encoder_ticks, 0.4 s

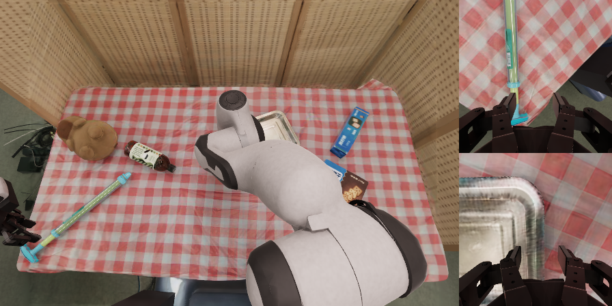R joints 16 40 5 -103 -5 143 133, 612 -20 29, 0 0 -100, -43 90 0, 48. L joints 21 -4 24 -145 1 125 41, 271 518 152, -18 -21 -96, -64 -72 27, 48. Camera 267 -36 884, 36 2 -93, 8 -100 0
2233,2506,2103,881,1992,3670,3563,48,2293,2003,2320,397,2056,3475,2519,48

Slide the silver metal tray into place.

2233,2506,2103,881,1992,3670,3563,4,2292,2003,2320,397,2056,3475,2519,48
